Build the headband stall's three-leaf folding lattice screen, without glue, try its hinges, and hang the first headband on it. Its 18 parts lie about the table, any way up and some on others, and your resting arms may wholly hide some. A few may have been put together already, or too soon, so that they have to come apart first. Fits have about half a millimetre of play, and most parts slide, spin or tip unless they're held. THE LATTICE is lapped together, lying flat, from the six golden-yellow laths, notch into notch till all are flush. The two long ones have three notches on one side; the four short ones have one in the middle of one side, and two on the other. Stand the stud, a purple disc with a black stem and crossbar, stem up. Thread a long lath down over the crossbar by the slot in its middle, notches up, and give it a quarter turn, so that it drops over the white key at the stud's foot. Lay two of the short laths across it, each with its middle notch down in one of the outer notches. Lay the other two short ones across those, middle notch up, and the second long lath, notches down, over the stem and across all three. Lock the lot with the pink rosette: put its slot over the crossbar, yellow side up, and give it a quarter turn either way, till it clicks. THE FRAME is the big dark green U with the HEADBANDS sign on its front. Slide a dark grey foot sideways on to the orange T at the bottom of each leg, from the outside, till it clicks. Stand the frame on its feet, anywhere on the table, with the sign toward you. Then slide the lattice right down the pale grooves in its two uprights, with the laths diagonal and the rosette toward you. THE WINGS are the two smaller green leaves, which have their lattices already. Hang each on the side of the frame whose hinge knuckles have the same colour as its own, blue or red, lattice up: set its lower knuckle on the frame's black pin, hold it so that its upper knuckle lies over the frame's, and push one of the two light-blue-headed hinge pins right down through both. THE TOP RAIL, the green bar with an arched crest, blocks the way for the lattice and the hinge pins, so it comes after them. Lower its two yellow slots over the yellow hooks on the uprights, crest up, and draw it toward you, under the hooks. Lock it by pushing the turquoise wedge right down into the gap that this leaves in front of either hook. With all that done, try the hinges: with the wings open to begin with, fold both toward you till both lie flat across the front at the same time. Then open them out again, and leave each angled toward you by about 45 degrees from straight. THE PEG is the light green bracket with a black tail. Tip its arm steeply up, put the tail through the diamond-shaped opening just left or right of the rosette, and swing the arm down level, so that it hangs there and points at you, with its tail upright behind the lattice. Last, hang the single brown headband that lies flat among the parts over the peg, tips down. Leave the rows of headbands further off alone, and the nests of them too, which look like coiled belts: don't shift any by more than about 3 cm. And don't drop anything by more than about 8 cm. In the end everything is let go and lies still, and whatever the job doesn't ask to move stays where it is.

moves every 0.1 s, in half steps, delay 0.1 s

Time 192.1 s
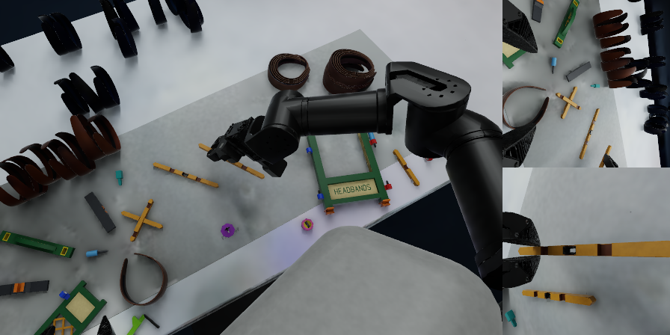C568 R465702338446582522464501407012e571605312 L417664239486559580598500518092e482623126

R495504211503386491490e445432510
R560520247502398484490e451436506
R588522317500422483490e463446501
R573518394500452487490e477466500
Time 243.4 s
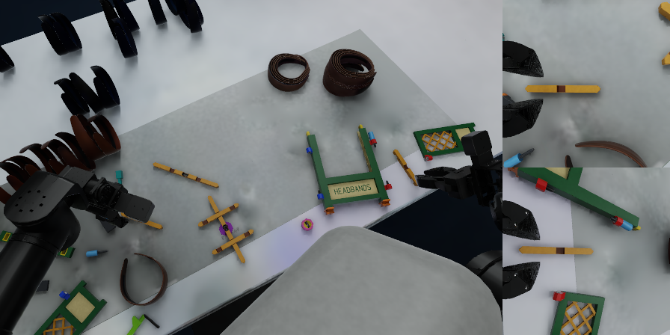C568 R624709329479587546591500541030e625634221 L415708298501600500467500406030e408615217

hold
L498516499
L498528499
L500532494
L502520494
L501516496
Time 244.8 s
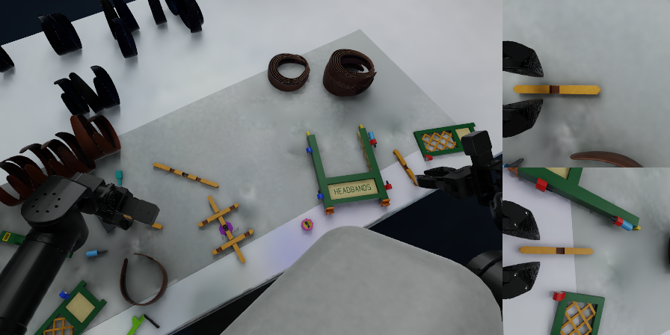C568 R624709329479587546591500541030e625634221 L414716298499600500468500405030e411618219

L501506496500500500470
L501504496498500499480
L501502496498500499490
L501502498500500500490
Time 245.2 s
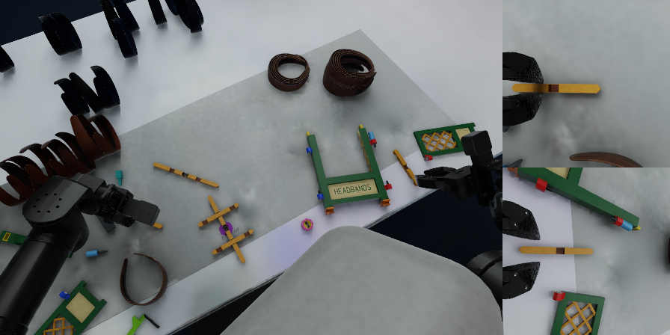C568 R624709329479587546591500541030e625634221 L414717298499600500467500405011e411618219

L501502498500500500490
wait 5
L534476493500512500490
L566452488500526500490
L577450494501530498490
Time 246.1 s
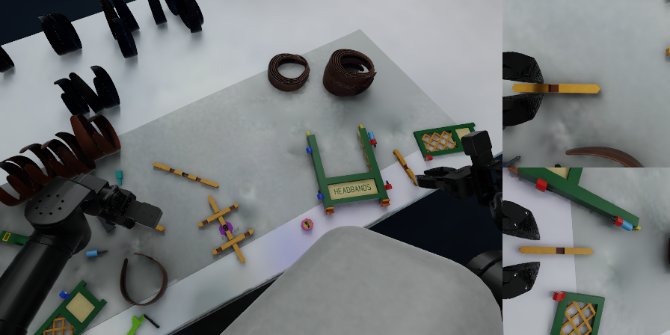C568 R624709329479587546591500541030e625634221 L419715296499600499462499407012e410618218

L569460498503528499490
L553472500502522501490
L556480497502522501490
L565484496502526501490
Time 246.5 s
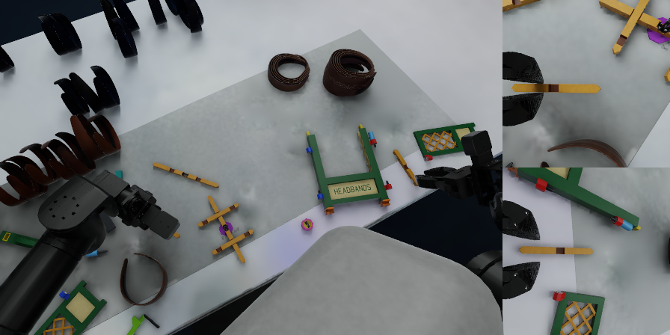C568 R624709329479587546591500541030e625634221 L432709294500600499446499416012e409617217

L561488497503524499490
L560490494500524500490
L565490492500526500490
L561490497503522499490
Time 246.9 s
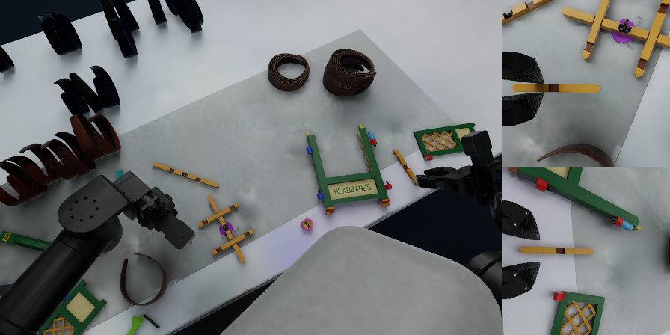C568 R624709329479587546591500541030e625634221 L444707293499600499432499426012e411618218

L559494496502522501490
L560500492500524500490
L562502493500524500490
L544508497500518500490
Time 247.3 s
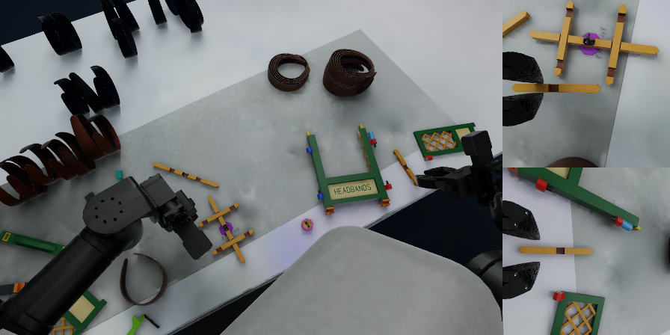C568 R624709329479587546591500541030e625634221 L456707291499600500421499438012e413620221

L537510499500514500490
L526512499502510501490
L522510499502508501490
L520506499500506500490
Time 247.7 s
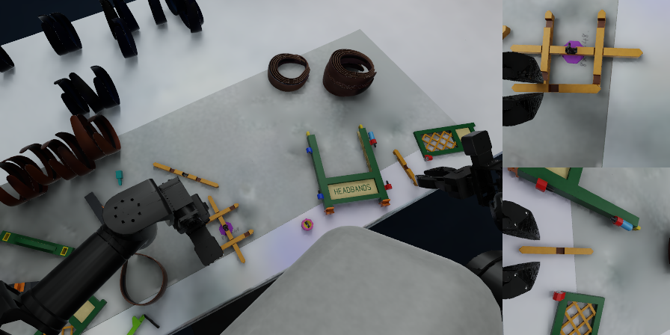C568 R624709329479587546591500541030e625634221 L463709290499600500416499446012e416621224

L516504502500506500490
L510504502
L508504501500504500490
L508502501
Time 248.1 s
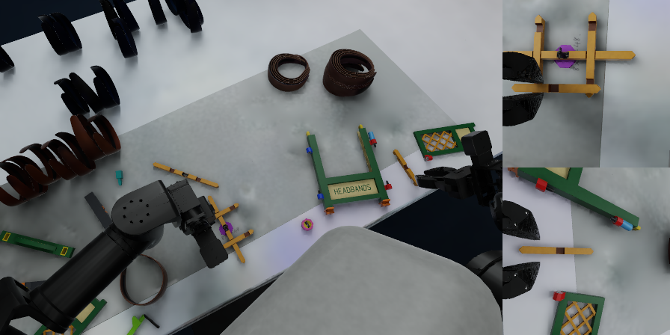C568 R624709329479587546591500541030e625634221 L466710290499600500414499449012e417622225

L508502503502504501490
L508502503
L508500503
L503498503
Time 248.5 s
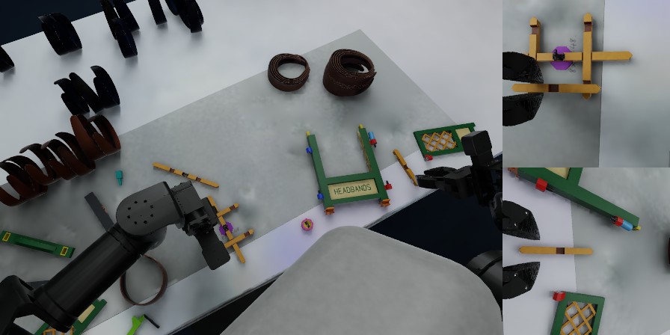C568 R624709329479587546591500541030e625634221 L468711289499600500413499450012e418623225

L501498504
L499498504
L501498504
L501498504
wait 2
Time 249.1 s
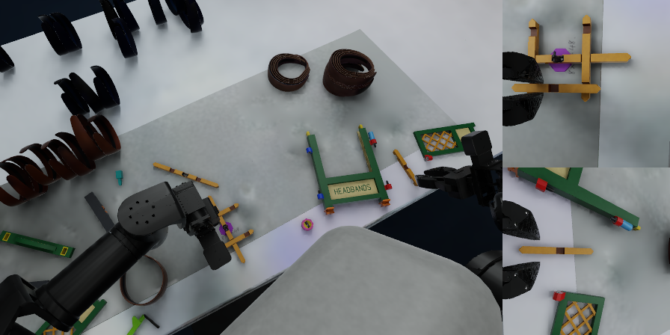C568 R624709329479587546591500541030e625634221 L468711290499600500413499451012e418623226

hold
L499500504500502500490
L500502506
L501506504
L500508500
L498512499
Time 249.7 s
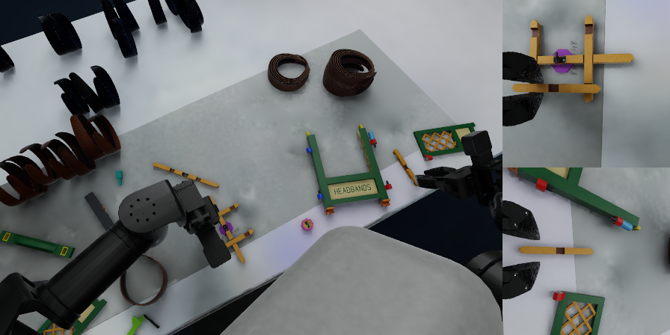C568 R624709329479587546591500541030e625634221 L468712291499600501413500451012e418623226

L501514498
L501512496
L503510497
L501512498
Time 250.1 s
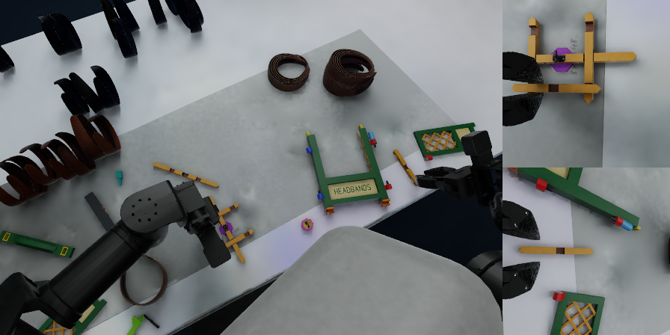C568 R624709329479587546591500541030e625634221 L468714291499600501413499451012e419623226

L501510496
L501510496
L503512497
L501512496
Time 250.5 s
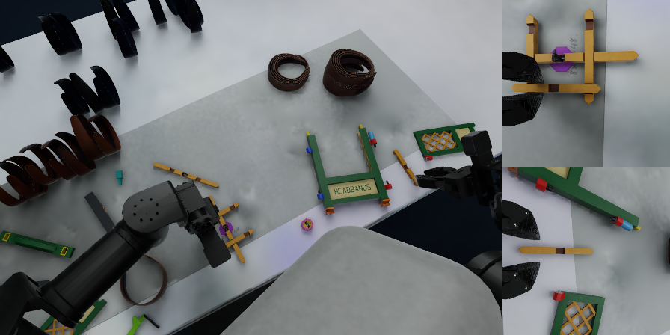C568 R624709329479587546591500541030e625634221 L468715291499600501413499451012e419624227

L501510496
L502508494
L502508494
L502508494
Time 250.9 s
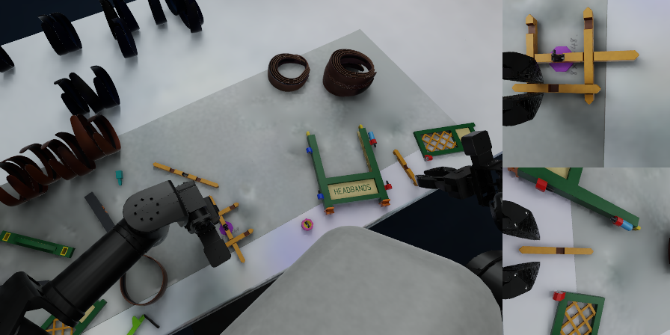C568 R624709329479587546591500541030e625634221 L468715292499600501413500451011e420624227

L502508494
L502508494
L502508494
L502508494
L502508494
L502508494
L502508494
L502508494
L502508494
L500498494
L500490494
L502482494
L501476498
L500484500
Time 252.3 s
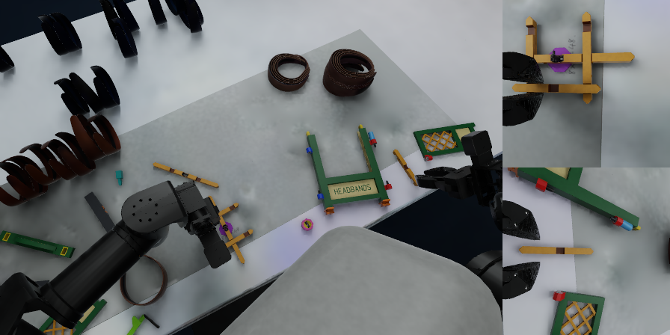C568 R624709329479587546591500541030e625634221 L468713290499600500413499451011e419624226

L499492502
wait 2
L498502499
L496504499503500499490
L498510499
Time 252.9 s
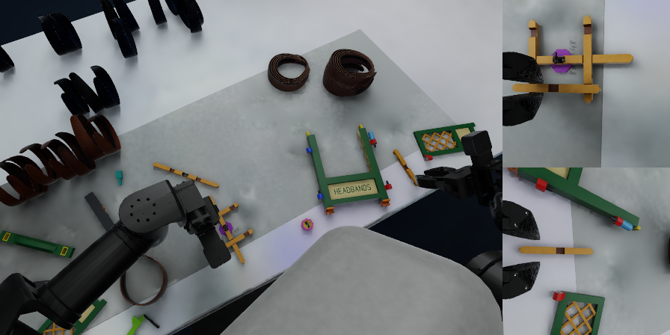C568 R624709329479587546591500541030e625634221 L468712291499600501413500451011e419623226

L499514496
L501510496
L501510496
L503512499
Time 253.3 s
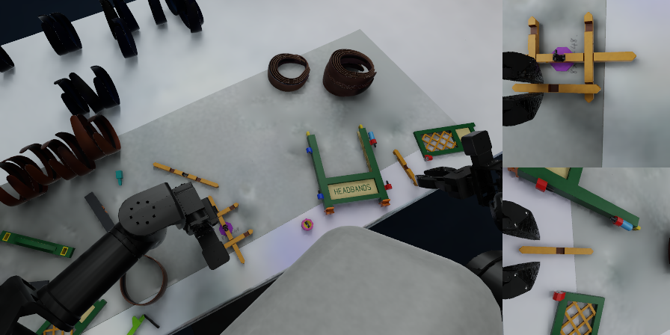C568 R624709329479587546591500541030e625634221 L467714291499600502413500451012e418624225

L501512496
L501512496
L501514496
L501512496
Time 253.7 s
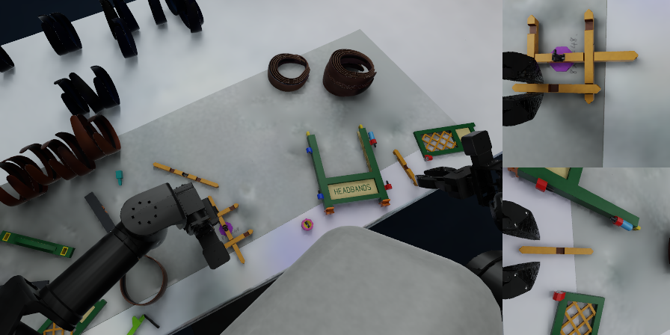C568 R624709329479587546591500541030e625634221 L467715291500600502413501451012e419624225

L501508496
L501508496
L501508496
L502508494
L502508494
L502508494
L502508494
L502508494
L502508494
L502508494
L502508494
L502508494
L502508494
L502498494
L502490494
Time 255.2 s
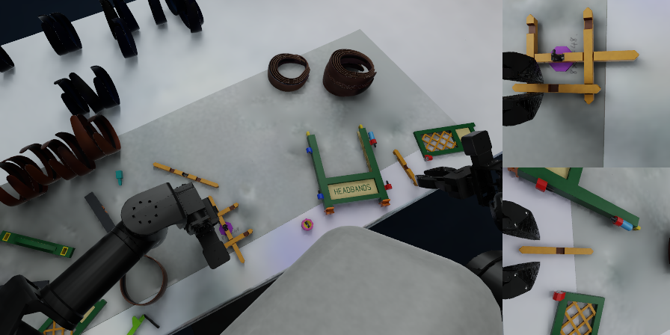C568 R624709329479587546591500541030e625634221 L468715291500600502413501451011e419624226

L502482494
L499476497
L498484499
L499494502
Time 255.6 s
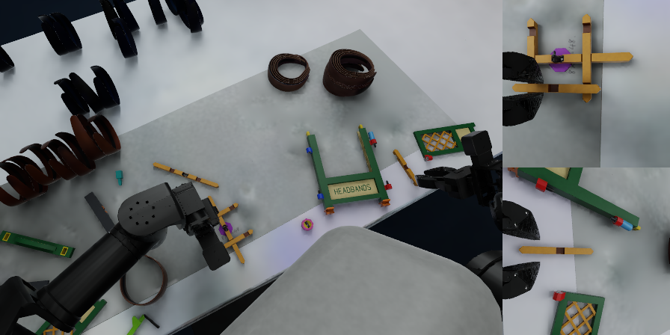C568 R624709329479587546591500541030e625634221 L468712290500600501413500451012e418624225

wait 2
L501502498
L501504496501498498490
L501510498
L501514496
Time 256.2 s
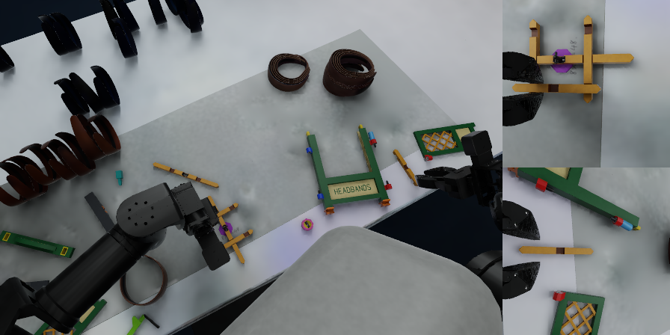C568 R624709329479587546591500541030e625634221 L468712290500600502413501451012e418624225

L501510498
L503510499
L501512498
L501512496
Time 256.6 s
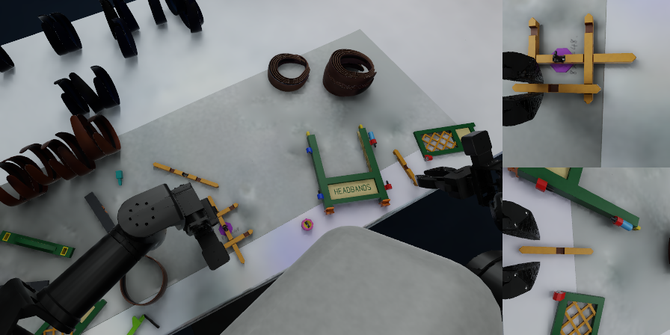C568 R624709329479587546591500541030e625634221 L468714291500600502413501450012e418624225

L501512496
L501514498
L501512498
L501508496
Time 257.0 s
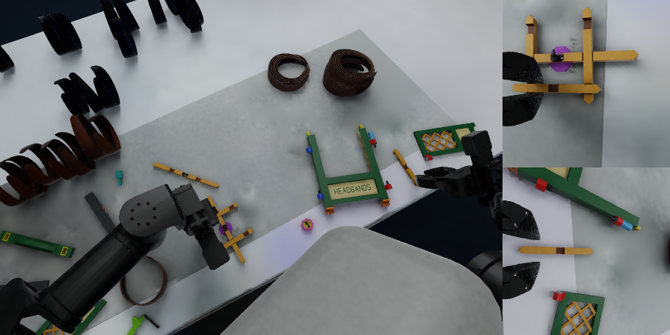C568 R624709329479587546591500541030e625634221 L468715291500600502413501450012e419625225

L501508496
L501508496
L501508496
L501508496
L501508496
L499508496
L500508494
L500508494
L499508496
L501508496
L500508494
L500508494
L500498494
L503488492
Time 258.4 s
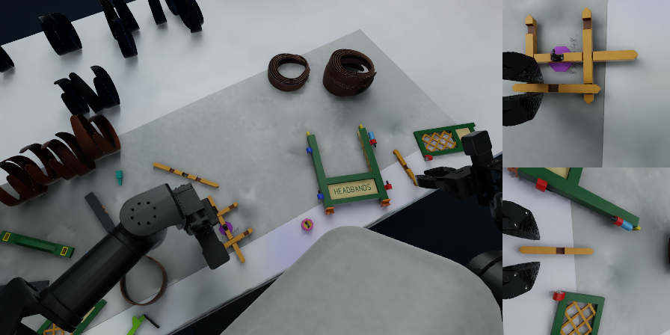C568 R624709329479587546591500541030e625634221 L468715291500600502413501451012e419625225

L503480492
L501476496
L500486500
L499494502
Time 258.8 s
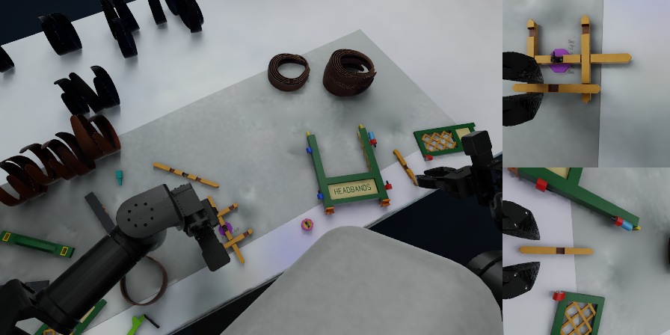C568 R624709329479587546591500541030e625634221 L468712290500600501413501451012e418624224

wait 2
L497502501
L494506504
L496512505
L499514502
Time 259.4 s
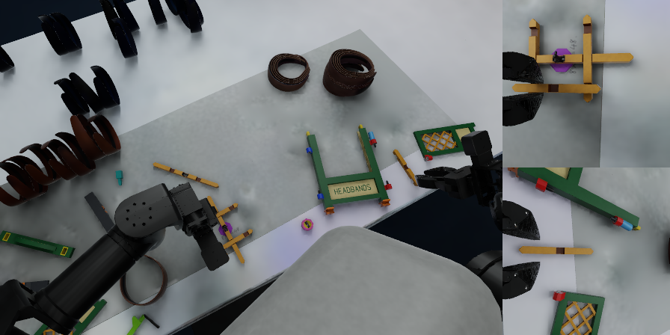C568 R624709329479587546591500541030e625634221 L467712290500600502413501450012e418624224

L503510499
L501512496
L501512496
L502512494
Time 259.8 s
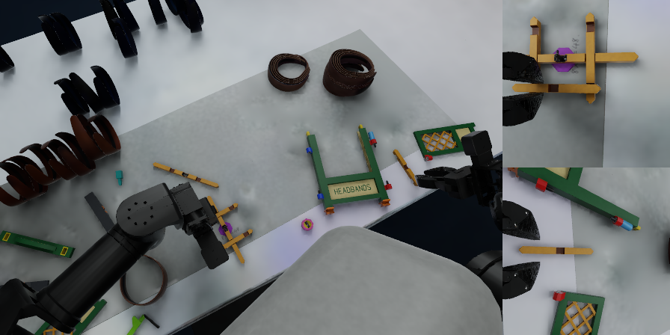C568 R624709329479587546591500541030e625634221 L467714291500600502413501450012e418624224

L504512495
L504514495
L502512494
L502508494
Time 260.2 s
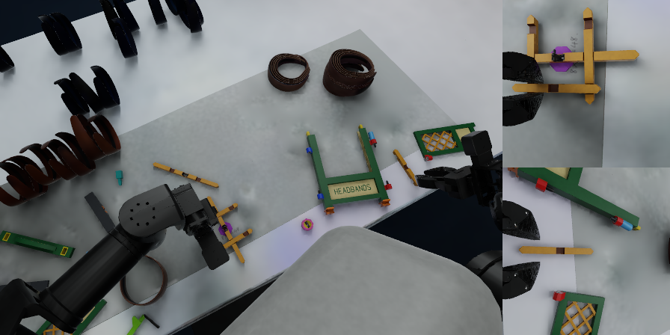C568 R624709329479587546591500541030e625634221 L467715291500600502413501450012e419625224

L502508494
L502508494
L502508494
L502508494
L502508494
L502508494
L502508494
L502508494
L502508494
L502508494
L502508494
L502508494
L502498494
L501490496
L501482496
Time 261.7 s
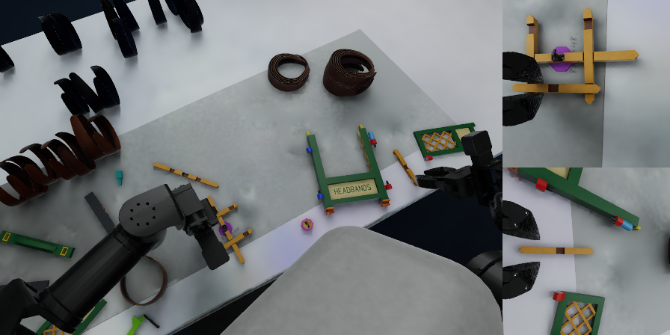C568 R624709329479587546591500541030e625634221 L467715291500600502413501451012e419625224

L498476499
L499484502
L499494502
hold
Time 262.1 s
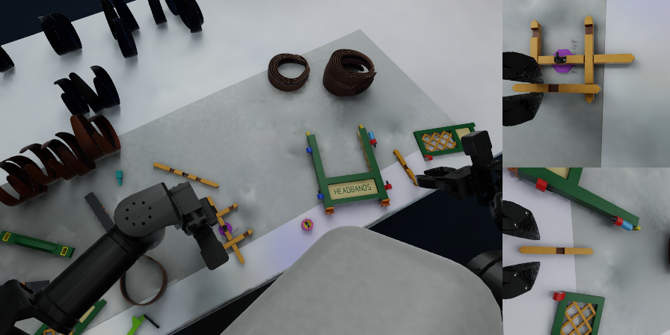C568 R624709329479587546591500541030e625634221 L467712290500600502413501451012e418624224

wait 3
L501504498497498501490
L501508496
L504510495
L504512495
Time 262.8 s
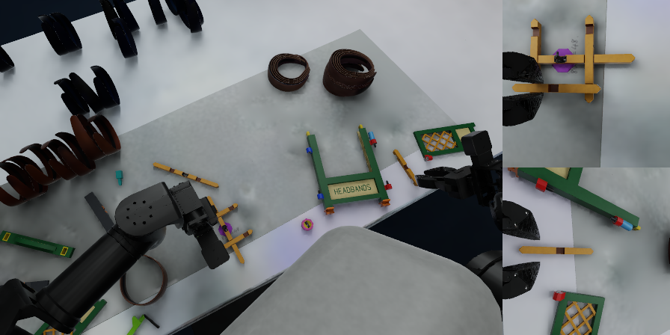C568 R624709329479587546591500541030e625634221 L467712290500600501414500450012e418624224

L503514497
L501514496
L501510496
L501506496
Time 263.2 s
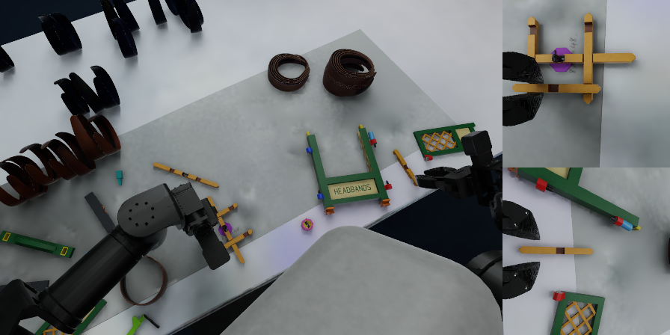C568 R624709329479587546591500541030e625634221 L467714290500600501414500450012e419625224

L503504497
L503504497
L503504497
hold
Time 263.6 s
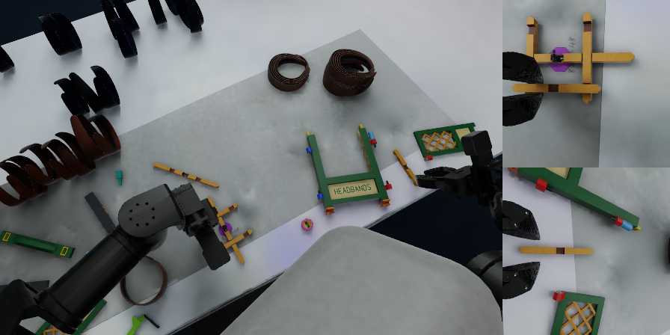C568 R624709329479587546591500541030e625634221 L468714290500600501414500450012e419625224

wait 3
L500502500
L500506500
L500508500
L501508498
L501508498
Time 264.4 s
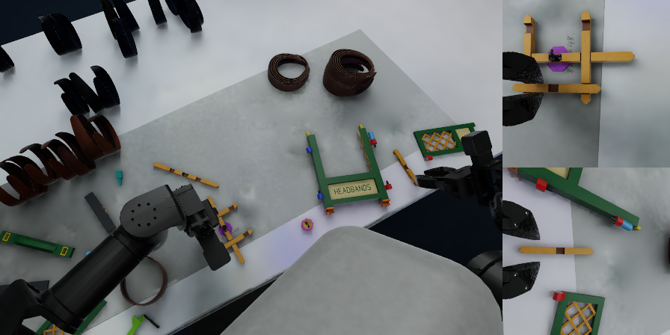C568 R624709329479587546591500541030e625634221 L468716290500600501414500450012e419626224

L500508500
L500506500
hold
hold
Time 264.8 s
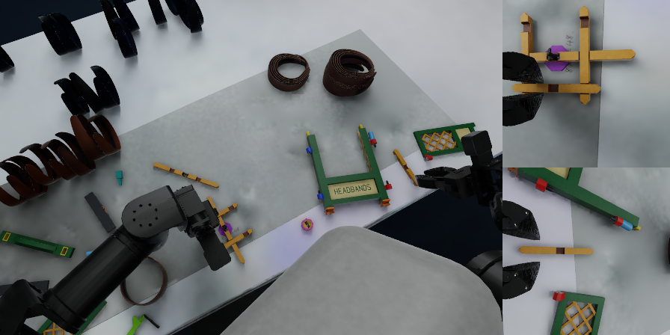C568 R624709329479587546591500541030e625634221 L468717290500600501414500450012e420626224

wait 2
L500500500
L499498502
L499498502499500502514
L499498502499500502514
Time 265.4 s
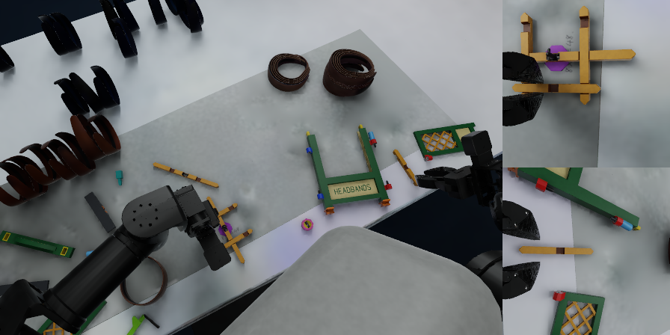C568 R624709329479587546591500541030e625634221 L468717290500600501413500450012e420626224

L499498502500500500511
L497498501500500500505
hold
hold
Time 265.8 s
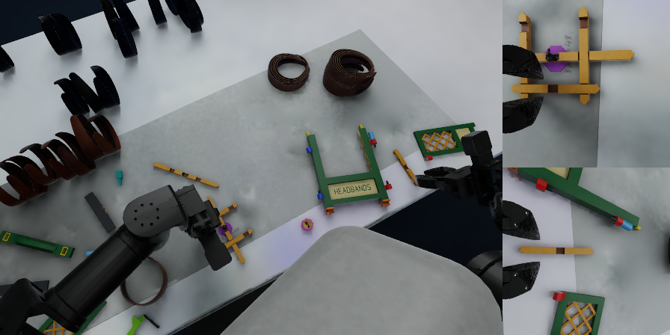C568 R624709329479587546591500541030e625634221 L468717290499600500413500450024e420626225

hold
L497470501
L498440499
L496432535502486501506
L492442563501472503506
L487464576503466503500
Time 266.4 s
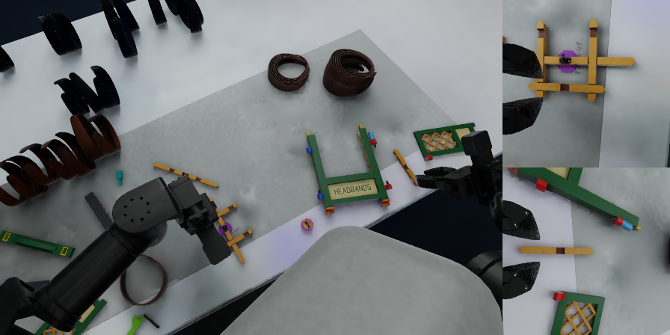C568 R624709329479587546591500541030e625634221 L466707292498600499417498444027e419624226

L483482577504466506500
L488494545501480504500
L486496544502482505500
L473500556504474508500
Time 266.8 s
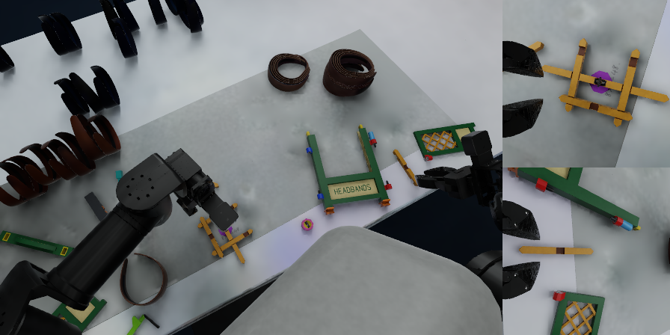C568 R624709329479587546591500541030e625634221 L463704305495600500430496429030e424624232

L481498546504480506500
L479498546506482506500
L467502554507476509500e521486531
L475500546506480506500e516484527
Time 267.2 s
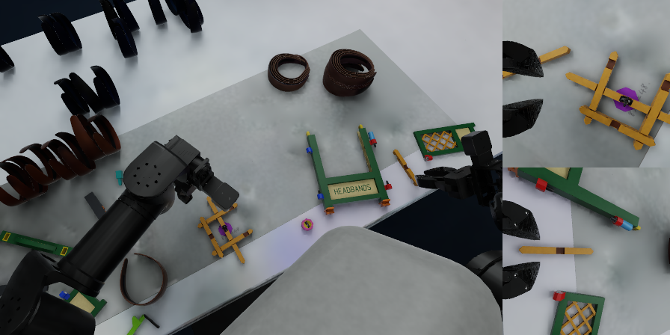C568 R624709329479587546591500541030e625634221 L458704314489599502442495418030e428623237

L472502543505482508500
L469506544507480509500
L470504542507482509500
L475508533506486506500
